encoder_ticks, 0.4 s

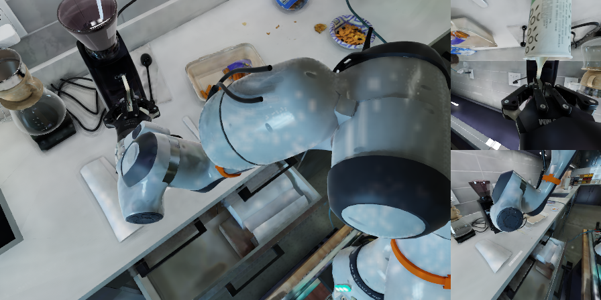R joints 23 20 9 -121 -113 116 142, 673 203 173, 90 -41 -18, 41 91 -2, 8. Camera 149 327 836, 34 -29 -89, -63 -77 0
2310,2280,2153,674,765,3370,3658,8

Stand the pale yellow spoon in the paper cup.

2314,2323,2153,689,748,3352,3697,0
